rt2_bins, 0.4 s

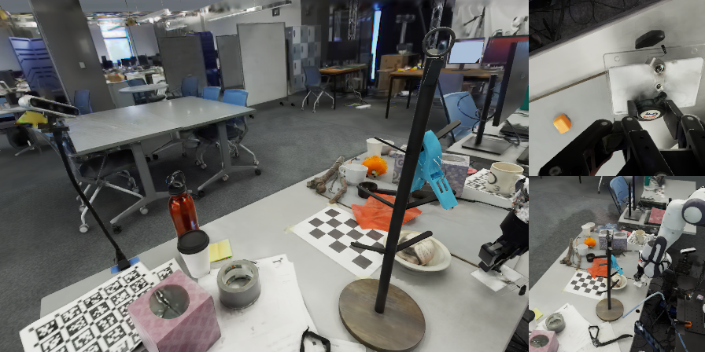R 470 -201 55, 21 -14 -97, 43 90 -4, 31. Camera 445 470 541, 71 -56 -44, -64 -76 -7

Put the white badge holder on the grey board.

0 170 87 128 128 128 107 254
